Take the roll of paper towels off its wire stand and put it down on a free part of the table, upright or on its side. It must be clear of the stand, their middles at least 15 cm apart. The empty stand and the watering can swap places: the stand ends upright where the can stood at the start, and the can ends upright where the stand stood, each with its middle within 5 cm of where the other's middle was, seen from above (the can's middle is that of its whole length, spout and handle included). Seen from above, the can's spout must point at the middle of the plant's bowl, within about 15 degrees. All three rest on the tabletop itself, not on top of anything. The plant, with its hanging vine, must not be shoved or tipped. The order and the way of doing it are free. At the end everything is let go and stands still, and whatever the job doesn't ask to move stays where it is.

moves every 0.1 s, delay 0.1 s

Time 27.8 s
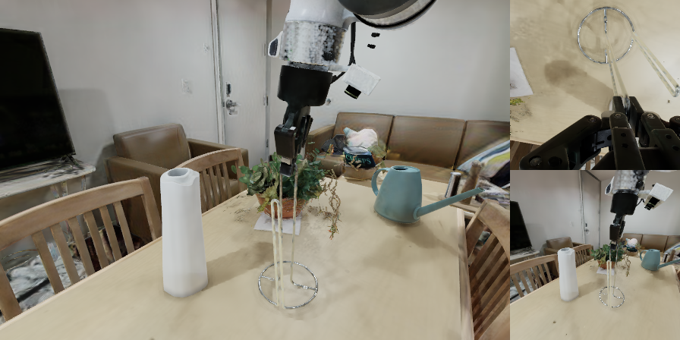C520 R516539352489599508458502409006e618438284

R531485488499496506494
R530485491500495507494
R535485493500494507494
R525484496501496507494
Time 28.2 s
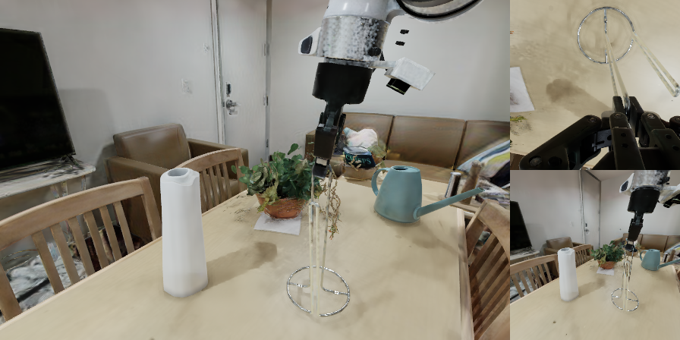C520 R529539348490599506462501407006e626432278

R527482499501496507494
R528482502501495507494
R534482505501495507494
R525483506502496507494
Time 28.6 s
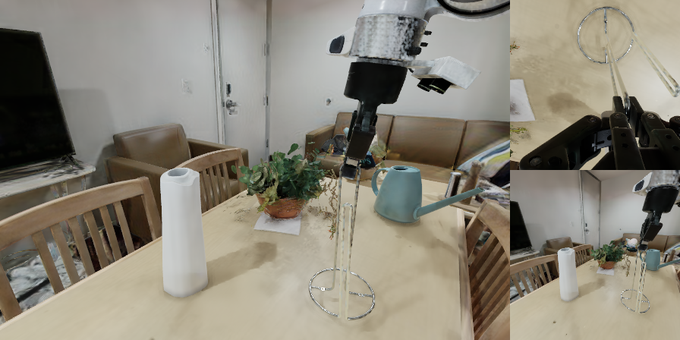C520 R540539347489599504467500406006e632429273

R526482510502496507494
R527482512502496506494
R532482515502496506494
R523482513502497506494
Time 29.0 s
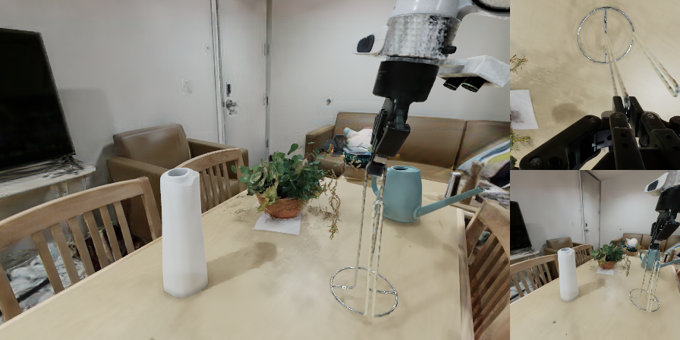C520 R552538349489599503470500404006e637427269

R524482515502497506494
R525482517502497506494
R527483519502497506494
R531488522502498506494
